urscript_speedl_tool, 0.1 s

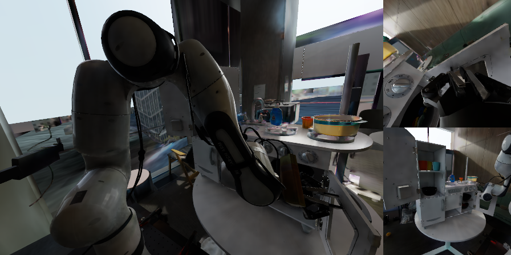R 397 360 326, 95 24 -20, -31 63 -71, 28. Camera 681, -3 24 97, 99 11 0

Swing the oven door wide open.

speedl(in_tool([-0.077, -0.077, -0.022, 0.22, -0.16, -0.40]), a=5)
rq_move(175)
